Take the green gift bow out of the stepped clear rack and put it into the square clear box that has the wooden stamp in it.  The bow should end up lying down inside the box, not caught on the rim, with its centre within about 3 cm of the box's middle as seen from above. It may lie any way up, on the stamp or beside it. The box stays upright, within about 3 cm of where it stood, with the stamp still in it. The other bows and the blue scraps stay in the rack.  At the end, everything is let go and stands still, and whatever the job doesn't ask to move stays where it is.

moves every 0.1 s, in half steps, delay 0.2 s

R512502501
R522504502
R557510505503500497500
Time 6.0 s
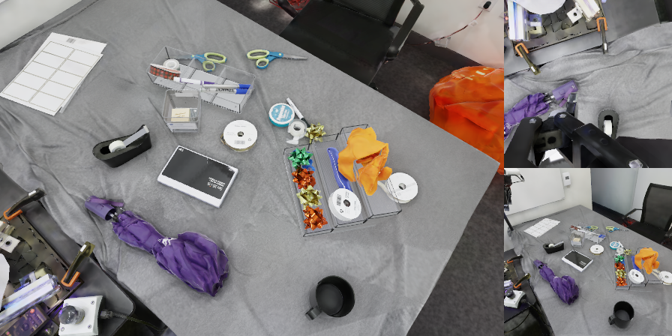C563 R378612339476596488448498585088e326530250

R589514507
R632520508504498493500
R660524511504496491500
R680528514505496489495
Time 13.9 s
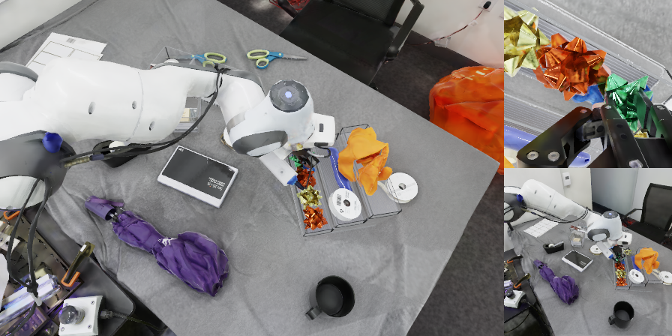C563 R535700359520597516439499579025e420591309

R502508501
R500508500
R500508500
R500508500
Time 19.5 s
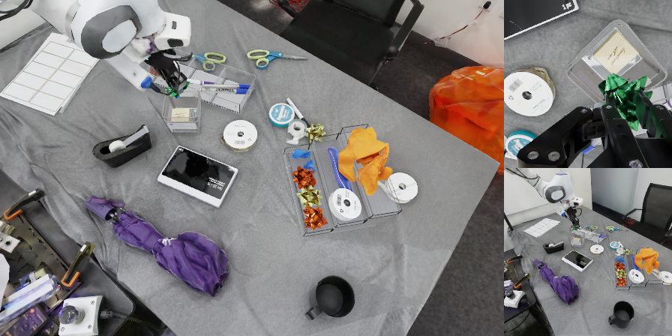C563 R450669394508599507430500571024e379541314

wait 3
R493510496
R487520495
R487550495
R485578496
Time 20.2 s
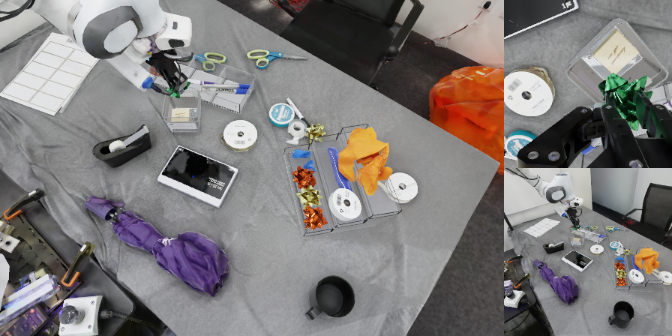C563 R450669394508599507430500571024e379542315

R490594499
R493600502
R497588505
R497572510
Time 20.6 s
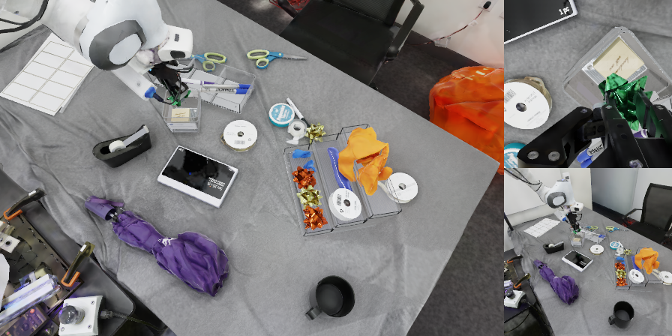C563 R449681393507600505429501571024e382546318

R499548512
R500528515
R500514515
R501506513
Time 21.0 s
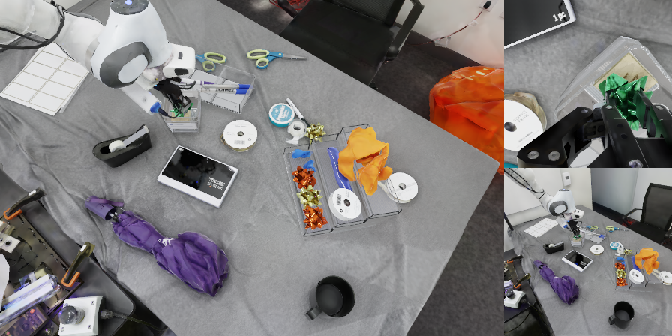C563 R449690392508600505429502571024e384550322

R499504512506502502540
R497506510506502502540
R496506509506502502540
R496506509506502502532
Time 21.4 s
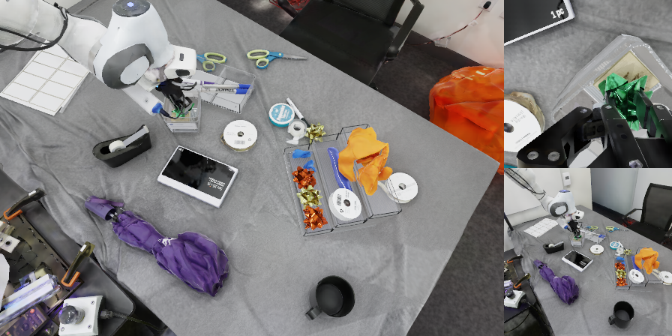C563 R450691393508600505429502571029e385551323

R496504507506502502523
R496504507506502502514
R496502507506502502505
R497502505
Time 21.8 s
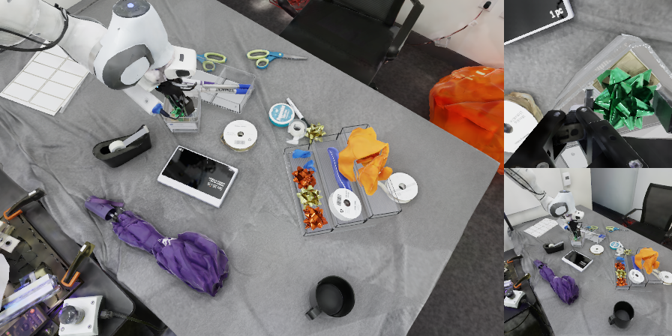C563 R450691393508600505429502571063e385552323

hold
hold
hold
hold
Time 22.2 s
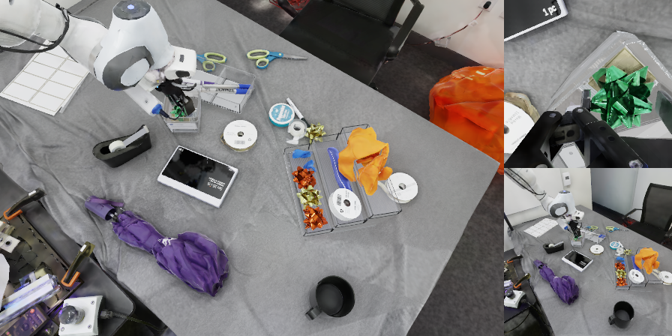C563 R449692394508599507430500572066e386552323

hold
R497500497
hold
hold
hold
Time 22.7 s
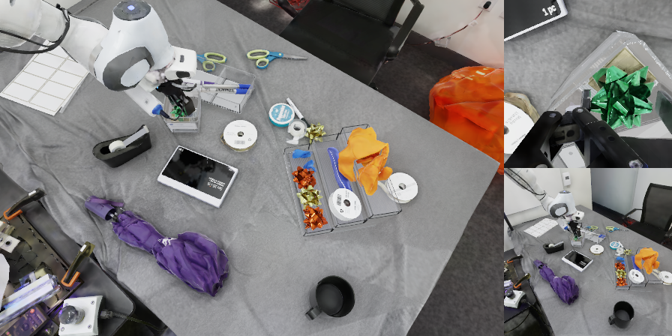C563 R449692394507599508430500572066e386552323

R501488498
R500476500
R499446498498500499509
R497416497498500499509
R490386489498500501519
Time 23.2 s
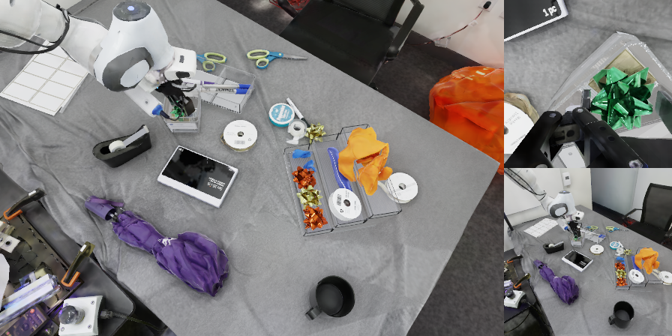C563 R449691394508599508430500571067e385551322

R486364482496500501513
R481370476496500501510
R479384472
R481416470
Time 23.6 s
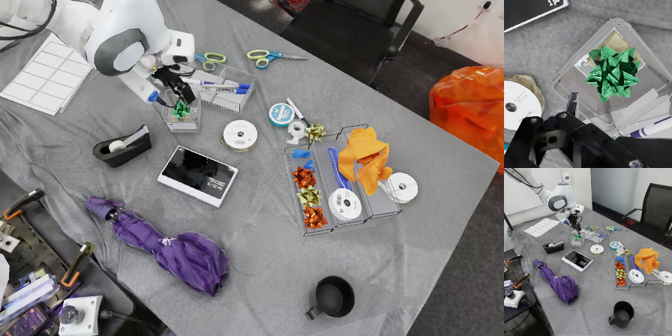C563 R450676396507599510430498571088e382545317

R483444471494500500500
R488470474492500500500
R492486477492500498500
R495492480492500498500
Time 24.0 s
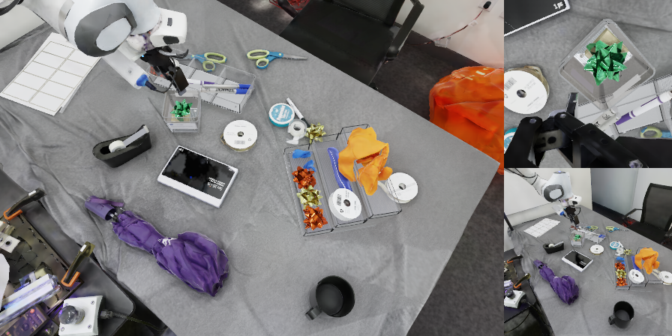C563 R448665395507599510430497571088e378539312

R496494482492500498500
R500492484494500498500
R502490486494500498500
R499490487
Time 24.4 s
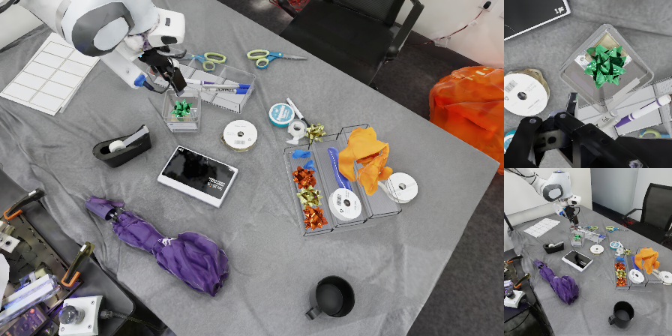C563 R447666394507599509429498571088e377539311

R498490491
R497494495
hold
hold
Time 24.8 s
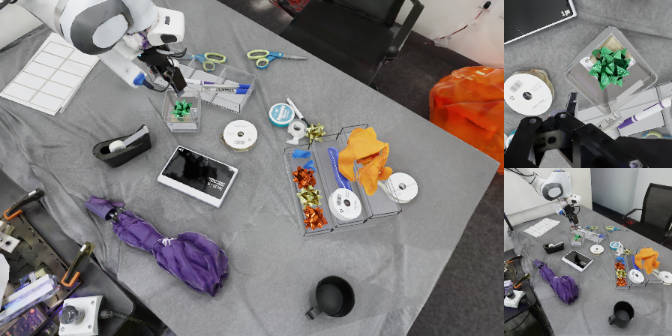C563 R447664392507599507429500570088e377538311

hold
hold
hold
hold
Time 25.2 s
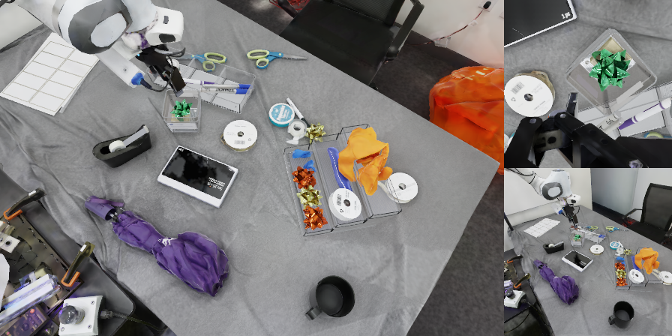C563 R447664392507600507430500571088e376538311

hold
hold
hold
hold
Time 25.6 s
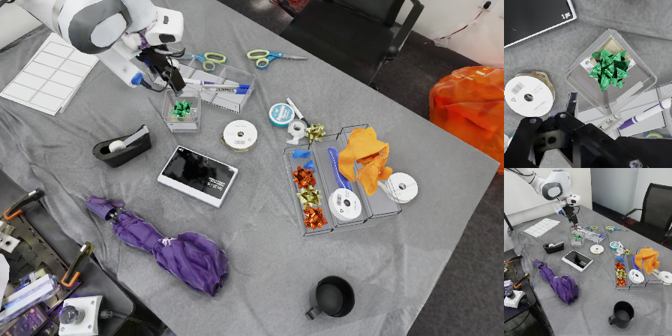C563 R447664392507600507430500571088e376538311

hold
hold
hold
hold
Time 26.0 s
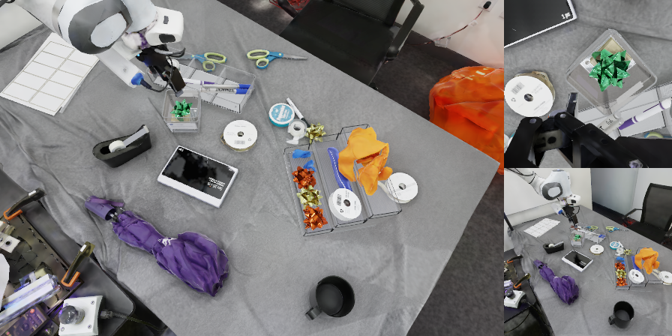C563 R447664392507600507430500571088e376538311

hold
hold
hold
hold
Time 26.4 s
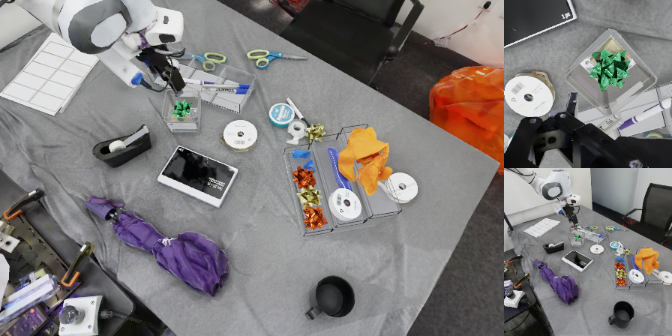C563 R447664392507600507430500571088e376538311

done
